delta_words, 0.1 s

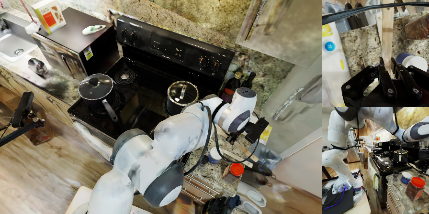R 364 872 385, 14 98 -14, -70 0 -71, 20. Camera 990, 0 82 57, 100 1 0

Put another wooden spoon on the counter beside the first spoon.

R right 26 down 49 away 8 ccw 4 close 20
